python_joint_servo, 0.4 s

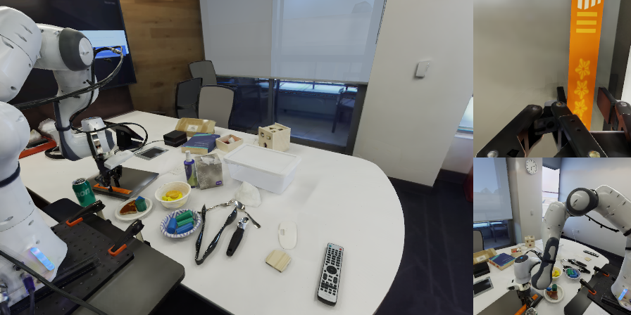R joints 28 55 11 -111 -31 163 -37, 416 382 27, 0 0 -100, -98 -18 0, 39. Camera -60 -619 642, 75 47 -46, 51 -86 -4
arm.servo_j([0.492, 0.953, 0.185, -1.938, -0.535, 2.844, -0.654])
arm.gripper.move(0.039)

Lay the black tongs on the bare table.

arm.servo_j([0.456, 0.837, 0.209, -2.034, -0.513, 2.823, -0.634])
arm.gripper.move(0.032)
